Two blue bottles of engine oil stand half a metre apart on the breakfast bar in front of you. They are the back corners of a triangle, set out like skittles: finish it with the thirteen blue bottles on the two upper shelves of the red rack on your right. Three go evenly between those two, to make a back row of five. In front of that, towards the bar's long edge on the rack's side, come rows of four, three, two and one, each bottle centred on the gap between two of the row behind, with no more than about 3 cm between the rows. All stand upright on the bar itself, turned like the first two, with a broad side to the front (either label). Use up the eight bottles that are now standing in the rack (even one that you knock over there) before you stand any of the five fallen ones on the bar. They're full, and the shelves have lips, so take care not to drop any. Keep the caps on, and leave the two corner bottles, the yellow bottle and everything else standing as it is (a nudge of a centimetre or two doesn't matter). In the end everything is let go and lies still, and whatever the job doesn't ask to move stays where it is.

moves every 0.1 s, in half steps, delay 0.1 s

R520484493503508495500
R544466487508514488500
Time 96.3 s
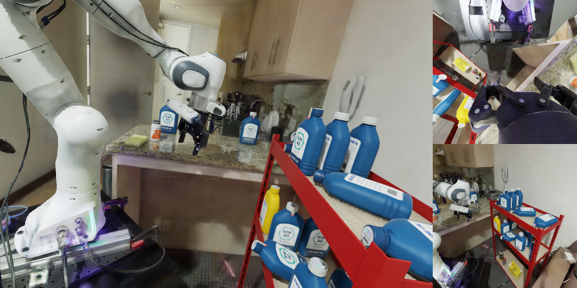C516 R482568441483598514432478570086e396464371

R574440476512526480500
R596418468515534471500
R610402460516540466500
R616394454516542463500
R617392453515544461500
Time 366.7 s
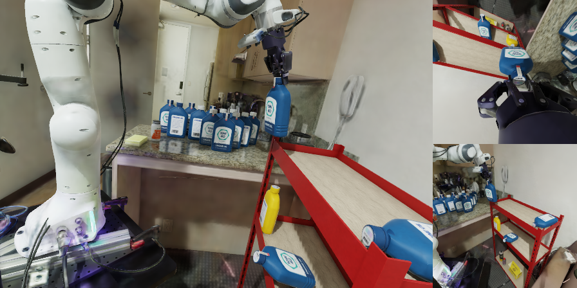C516 R556493439545589511472502596037e415461393

R388508529500468513490
R381510535499464514490
R398506531499468511490
R398508537499468511490
R396510541499466511490
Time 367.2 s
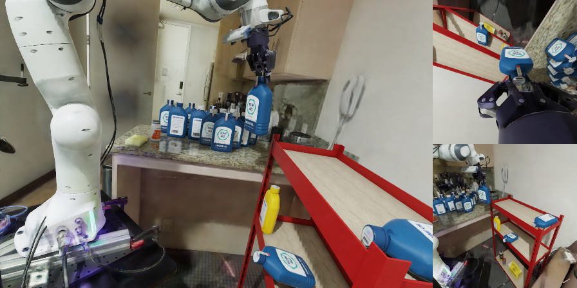C516 R541495443538591515458502591037e407461388

R389514549500464513490
R406510540501470510490
R407512548499470511490
R408514552498468510490
R400520561498464513490
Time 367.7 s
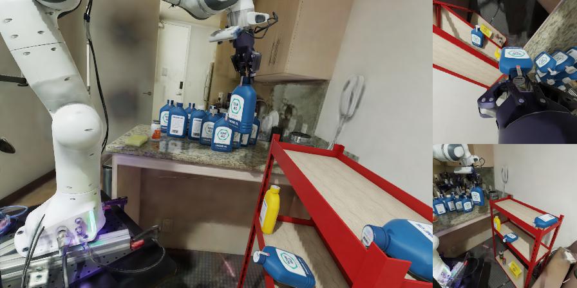C516 R527498450531593519443503582037e401461385

R416516553499470511490
R417518557499472511490
R421518562498470510490
R416522571498468510490
R427518559499472508490
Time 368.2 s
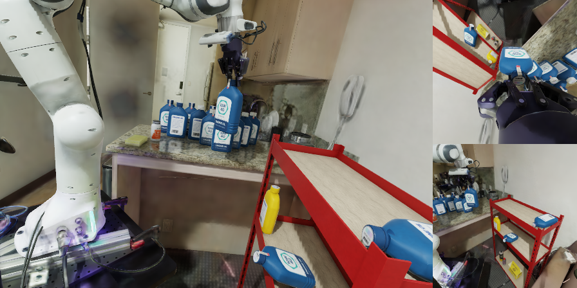C516 R517502459525595520433503574037e399462384

R427520562498472510490
R428520564498472510490
R424524572498470510490
R437518561499474508490
R438522566499474508490
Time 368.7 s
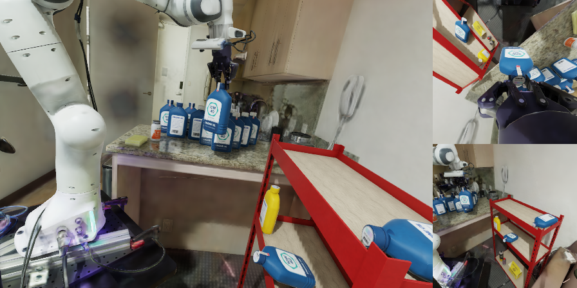C516 R507506470520596521423503564037e400461384

R440524569499472508490
R438526579499470508490
R447520568499474508490
R447522571501472507490
R445522575501470504490
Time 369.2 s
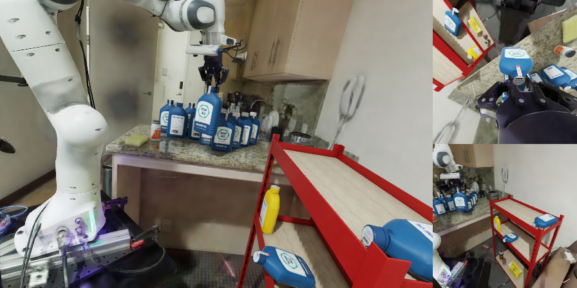C516 R498512481515597520415502553037e401461386

R442524583501468504490
R449518570502474506490
R447520571502474506490
R447522574504470505490
R442524580504468505490
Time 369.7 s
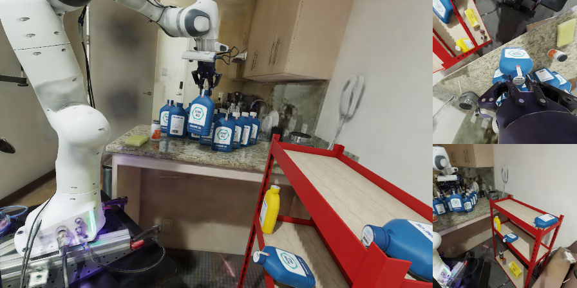C516 R491516493512597521409503540037e404461389

R450518568504472505490
R447520571505472506490
R445520575507470505490
R441522582507466505490
R449516567507472505490
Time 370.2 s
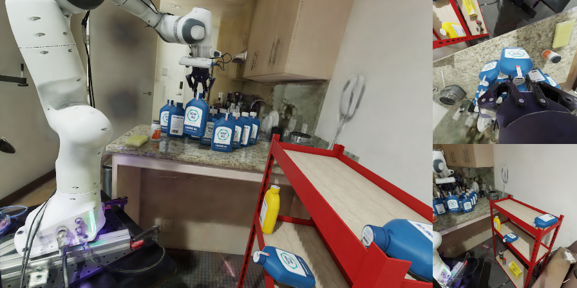C516 R483521505509597524403503526037e406460392

R447518571507472505490
R447518574510470505490
R443520582510466505490
R446524591510466505490
R452528595510466505490
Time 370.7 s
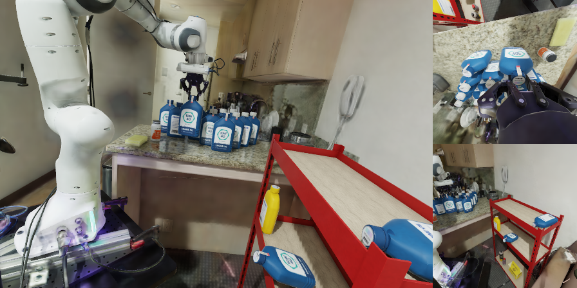C516 R475526518505596529401503510037e409461396

R463522583510472505490
R482520578508480506490
R495518572505486506490
R503514566505490506490
R501518554504492507490
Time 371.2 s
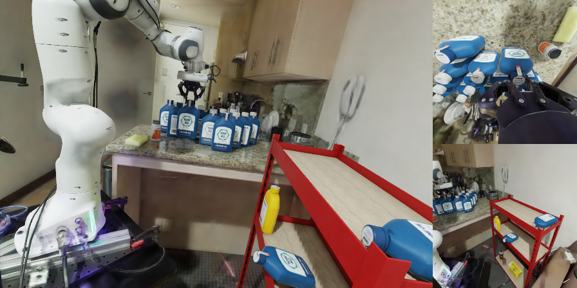C516 R472533530502595532400503498037e413461403

R496518542504494507490
R492518531504494507490
R488512523502494506490
R486504520502494506490
R484502516502494506490
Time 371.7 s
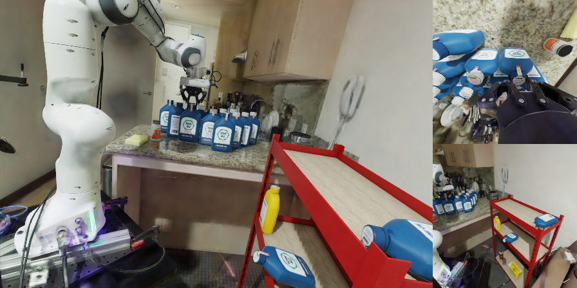C516 R474539534502595532400502498037e416462408

R485504513504494505490
R485506513504494505490
R485510510502496506490
R482508507502496506490
R481504506502496506490
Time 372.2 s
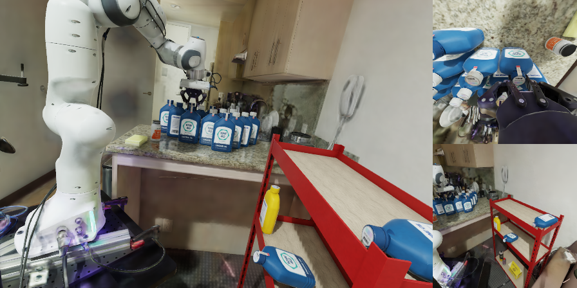C516 R474541536502595532400503498037e417462410

R483504504502496506490
R483502504502496506490
R483502504502496506490
R484504503502496506490
R486504502501496504490
R492504499
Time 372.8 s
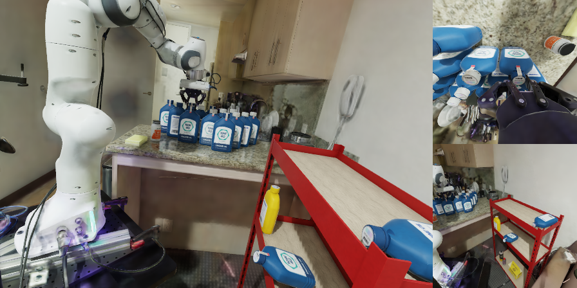C516 R473541537499594534400501496037e417463410

R495504497
R499504496
R499504496
R499504496
R499502496498500501537
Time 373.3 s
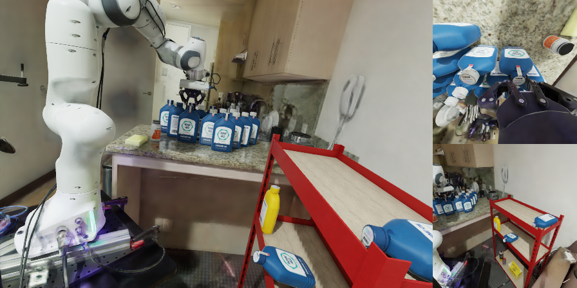C516 R472541537499594534400501495037e417463410

R499500496498500501537
R499498496498500501537
R502498493497500500530
R504470483497500500521
R504444473497500500513
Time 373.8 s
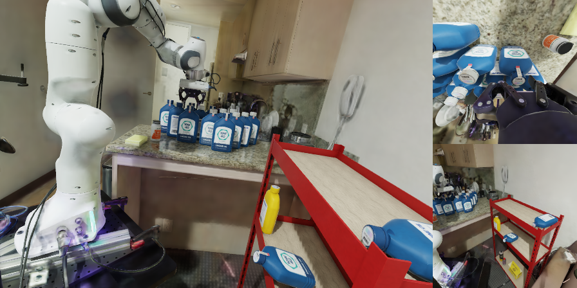C516 R472540537498594535400500496069e416462408

R513418447503504500500
R522402427508508501500
R535428408516514500500
R540462395520518499500
R542498389523520499500
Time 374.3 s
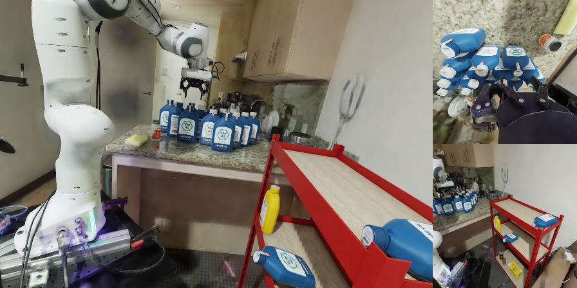C516 R475526529500591541400499500074e412461401

R530516412519516497500
R531520413517516496500
R531518413519518494500
R539514407522520495500
R531512419519518494500
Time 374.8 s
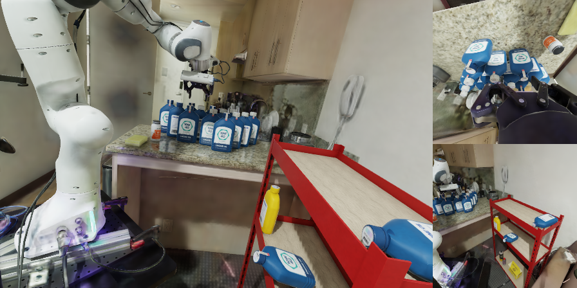C516 R483525513506584553401499513074e403461388

R531512413519518494500
R531510413518520493500
R536510407520522493500
R529510420516518494500
R530510417515518493500
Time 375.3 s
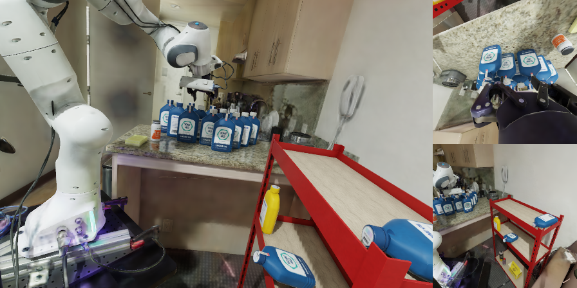C516 R491526499516577562403499526074e397463378

R531510416515518493500
R537510411516522491500
R529510423513518494500
R531508422512518492500
R531508419512520492500
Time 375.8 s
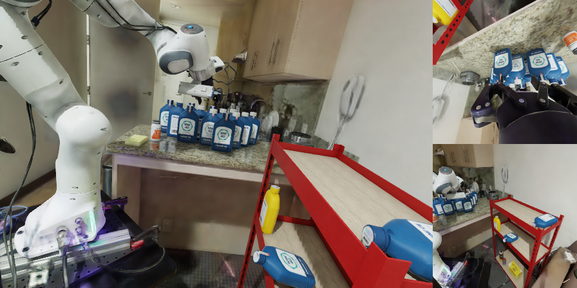C516 R497527486525571566407499537074e391466370

R539508412512522492500
R529508426510518494500
R529508426508518494500
R531508422508520494500
R537508414508524494500
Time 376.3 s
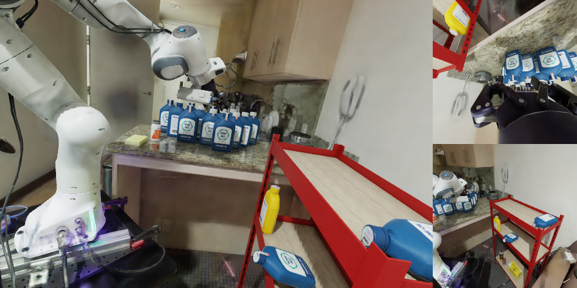C516 R504528471538565566414499550074e386469365

R530508427506520495500
R532508426505522496500
R533508425502522496500
R540508417503526497500
R533508430502522499500
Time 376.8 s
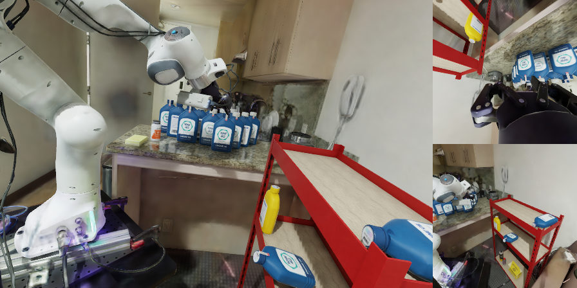C516 R511528459548562562421500561074e381471364

R533508428501526502500
R535508426500528503500
R540508417497532503500
R533506433495526504500
R534508432492528506500
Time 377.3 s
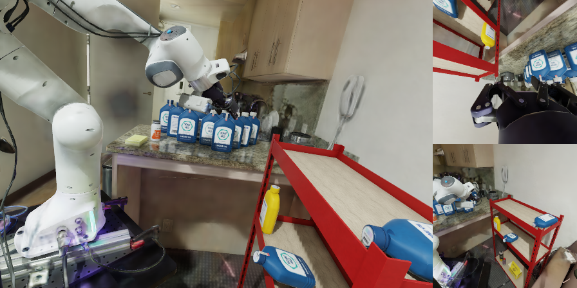C516 R519529443558562553434499575074e376472369

R537510429491530511500
R540512424489532512500
R544516419487534516500
R548514417488534520500
R551512421488534520500
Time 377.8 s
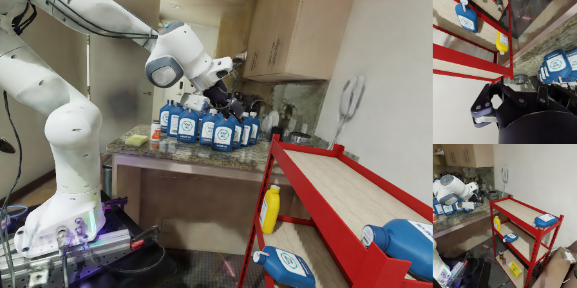C516 R523530429564566539448500585074e372471378

R555508419490532522500
R557510418491530523500
R557510415491530523500
R547508434493522519500
R547508434493522519500
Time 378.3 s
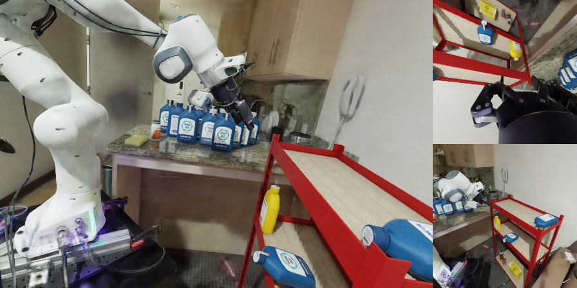C516 R531532413563574523465500594074e375468389

R548508430492522522500
R552508419494524524500
R547506432494520521500
R549508427494520521500
R549508425495520522500
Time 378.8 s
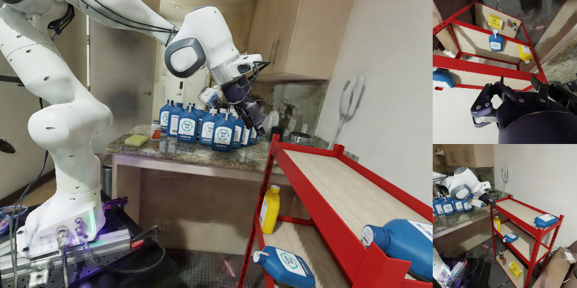C516 R537533399557581513479499598074e384465395

R551510415494520524500
R544508428496518519500
R548508423496518519500
R548508420497518521500
R550508408497518524500
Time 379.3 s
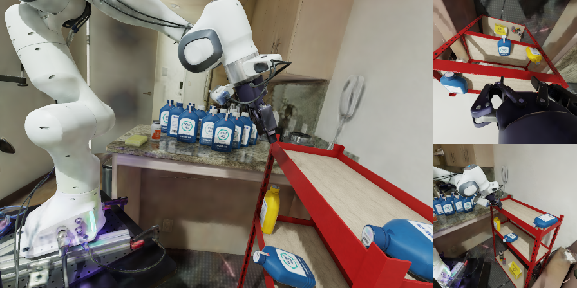C516 R543533387551586507488499599074e393462396

R545508420497516521500
R547508416497516521500
R547510413495516522500
R549510403497518524500
R542508417496516519500
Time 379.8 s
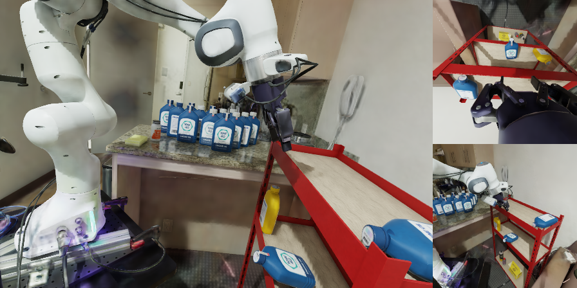C516 R548534374543590503496498600074e404461394

R546510412497514521500
R546512409497514521500
R548510402497516524500
R543510414496514519500
R544510410495514522500
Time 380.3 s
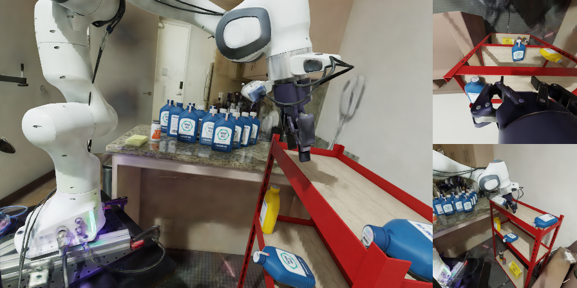C516 R554535360534594501504497600074e416461391

R545512407495514522500
R547510397497516524500
R542510410497514521500
R543512406495514522500
R544512403495514522500
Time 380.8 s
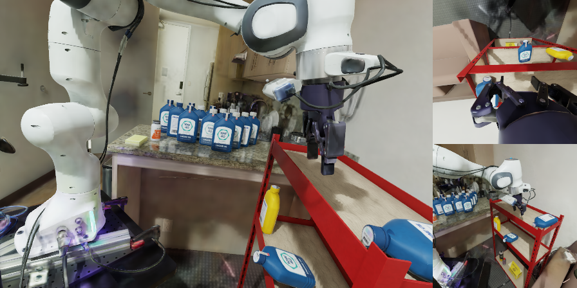C516 R560535345525597501510496599074e431464385

R546512396495514522500
R542512407494512521500
R539512412494512521500
R535512423494510518500
R531510432494510518500
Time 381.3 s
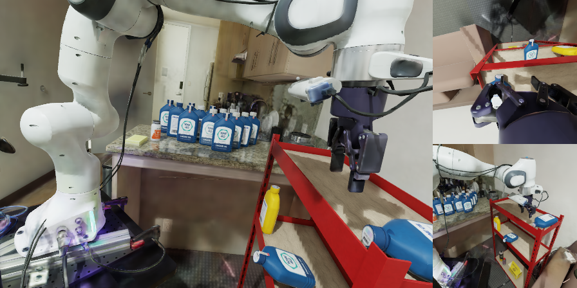C516 R565536333517599501515496599074e443469380

R526510438494508515500
R522508445494508515500
R520508452493508514500
R516508457495506512500
R513508460493506511500
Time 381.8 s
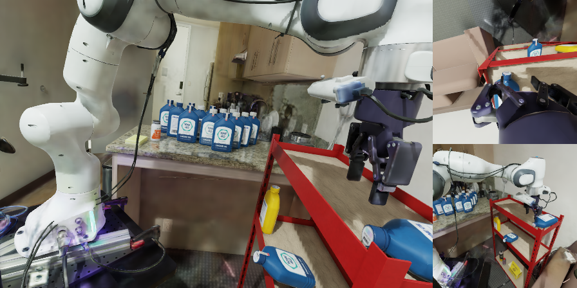C516 R568536326512599501518496598074e451474376

R512510461493506511500
R512510461493506511500
R508510467493506511500
R508510472495506510500
R505510478494506508500
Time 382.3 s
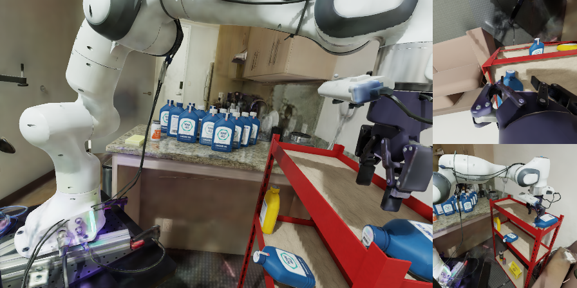C516 R570537322510599501519497598074e455477374

R503508482494504508500
R500508484494504508500
R500508484494504508500
R500508484494504505500
R501508489494504505500
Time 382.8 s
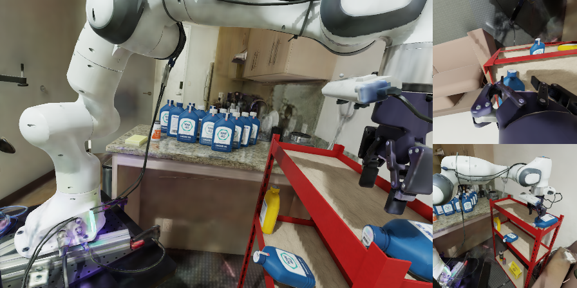C516 R570537321508600501519497598074e457479373

R500504494495504504500
hold
hold
hold
hold
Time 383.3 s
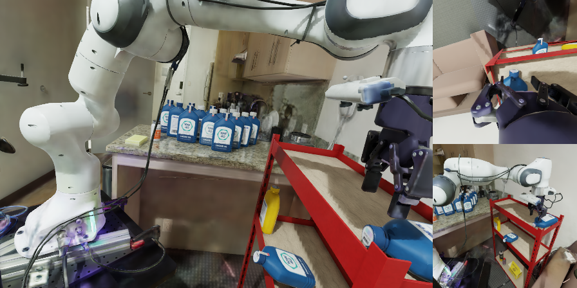C516 R571538320506600498521500598074e459480373

hold
hold
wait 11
R501528502
R506552500
R507550499
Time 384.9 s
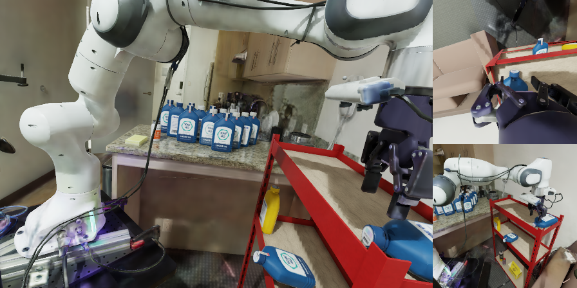C516 R570539319506600498522500598074e459480373

R514556498
R519554497
R520554499
R520542499
R520538499499496496500
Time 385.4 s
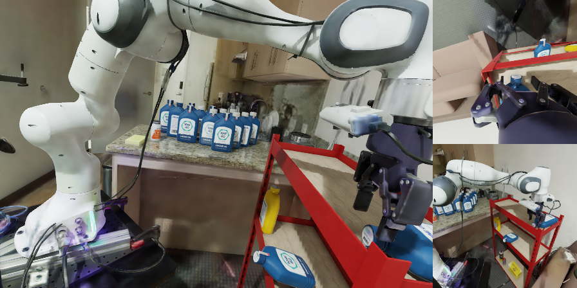C516 R570549319504600499522500598074e459480373

R519532497499496496500
R519530497499496496500
R520528496498496494500
R520524496498496494500
R520524496498496494500
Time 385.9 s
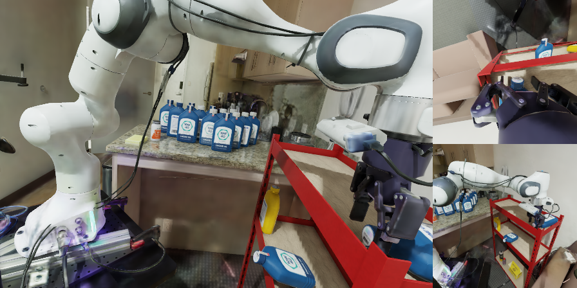C516 R570553319504600499522500598074e459481373

R519524497499496496500
R519524497
R519520497499496496500
R520514496499496496500
R520510496498496494500
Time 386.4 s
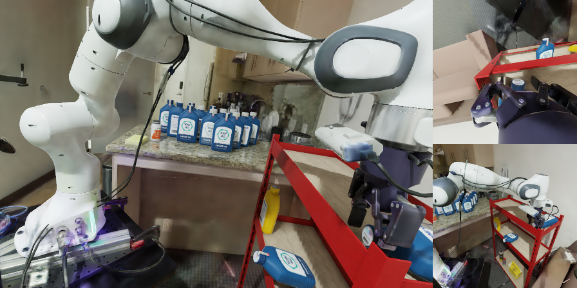C516 R570556319504600499522500598074e460481373

R520506496499496493500
R519506497498496494460
R519506497499496496460
R514506498500498497460
R512506498500498497460
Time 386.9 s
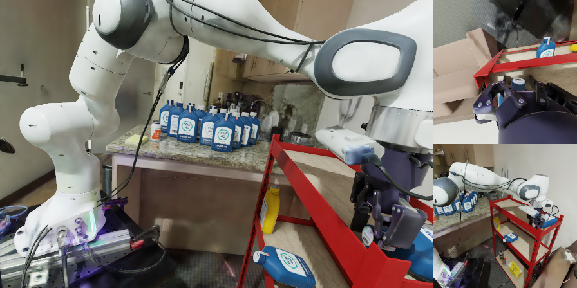C516 R571556319505600498521501598057e460481373

R509504498500500497460
R507500499502500499460
R504498499502500499462
R504498499502500499462
R504498499502500499462
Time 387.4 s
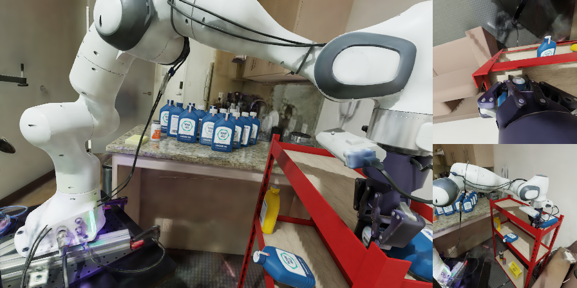C516 R572557319506600498521501598038e460481373

R504498499
hold
hold
hold
hold
hold
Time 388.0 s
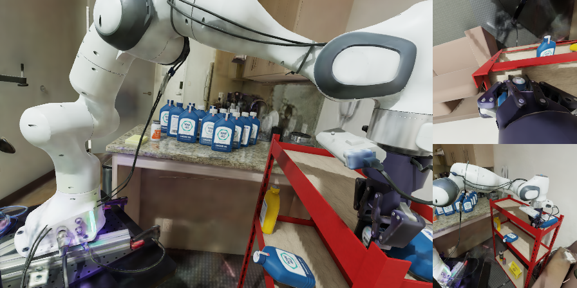C516 R572557319507600499521500598038e460481373

hold
hold
hold
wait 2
R494482502499500498490
R488464508498500494490
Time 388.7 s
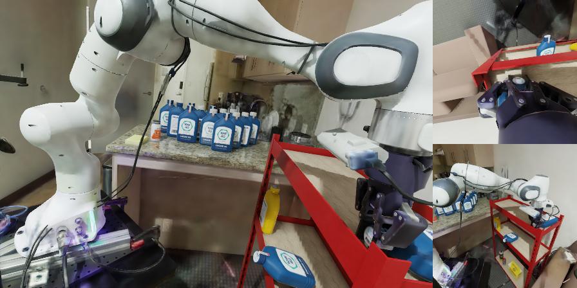C516 R573557319507600499520500598038e460481373

R485438513498500488490
R480412517496500483490
R477392522495500478490
R471384527495500478490
R470386533495500478490
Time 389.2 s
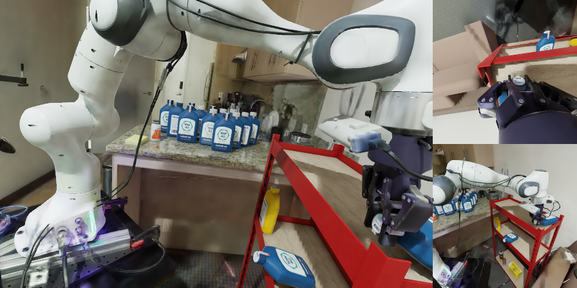C516 R575548319514599497521500598038e457479374

R473390536496500477490
R483396535496500477490
R489398533496500477490
R499402530495500475490
R509406529495500475490
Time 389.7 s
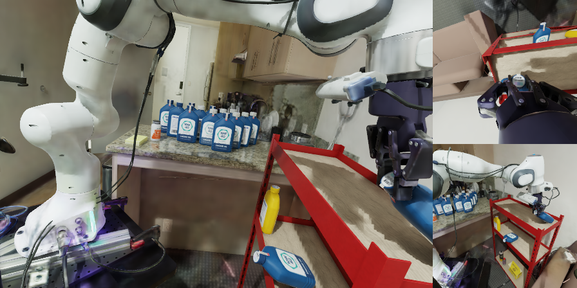C516 R576528322529596494520500598038e449473377

R520412527495502473490
R532414525494502471490
R538416523495502470490
R539414522495502470490
R523402518495502473490
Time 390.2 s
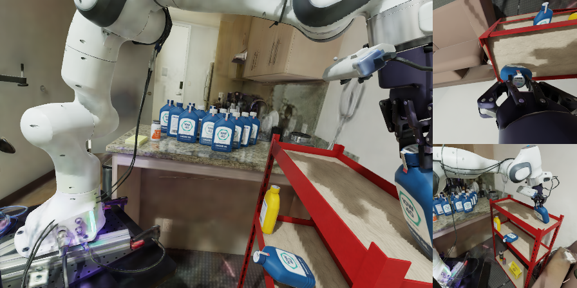C516 R585517324544589491519500598038e447471379

R507390515495502475490
R492376512496504477490
R485368513498504479490
R483392511499502483490
R485420510500502487490
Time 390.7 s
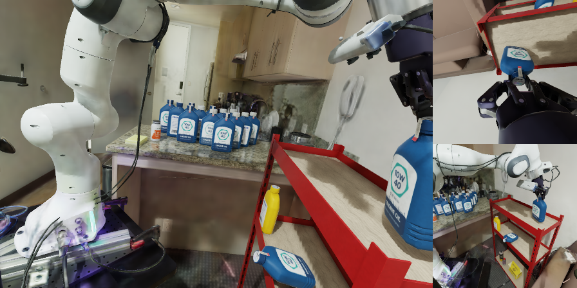C516 R587502325553584489519500598037e445470380

R485450507499502493490
R487466506
R487470506
R487470506
R488470505
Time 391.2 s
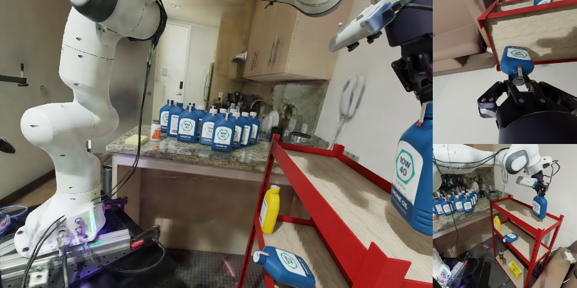C516 R587499325555583489519500598037e443469380

R488474505
R491484505
R493498504
R497508503
R497512503
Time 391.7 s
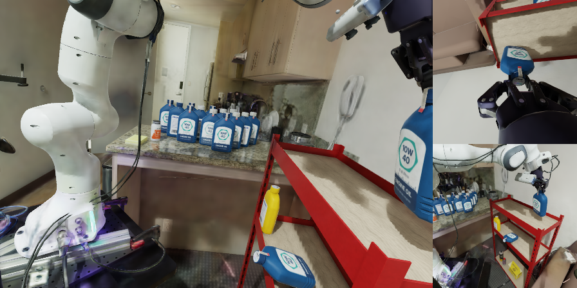C516 R586494326557582489520500598037e441468381

R497512500
R497506500
R497502497
R497498497
R497498497
